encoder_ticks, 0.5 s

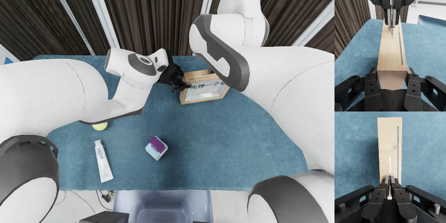R joints 6 26 3 -90 -1 116 40, 670 -144 245, -1 0 -100, -96 -26 1, 2. L joints 5 27 -23 -110 -74 143 75, 641 -50 195, 23 -79 -57, -96 -28 1, 41. Camera 222 -7 835, 39 3 -92, 10 -99 1
2120,2343,2081,1020,2031,3364,2498,2,2103,2360,1781,792,1205,3677,2896,41

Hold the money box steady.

2119,2337,2081,1009,2032,3376,2497,22,2101,2355,1780,787,1207,3676,2898,1
